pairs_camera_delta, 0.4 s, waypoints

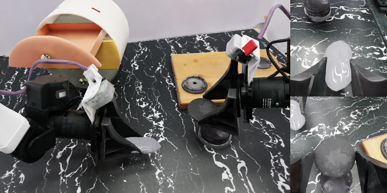R 133 20 449, -88 1 47, 32 -70 64, 69. L -18 97 441, 99 9 5, -1 57 -82, 36. Camera 433, -6 -73 -68

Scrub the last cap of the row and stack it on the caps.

R: position x=+38 y=+36 z=+29 rotation rx=-5.6 ry=-0.2 rz=-1.8 grip=-14 | L: position x=+10 y=+25 z=+36 rotation rx=+7.5 ry=+3.6 rz=-2.2 grip=-12
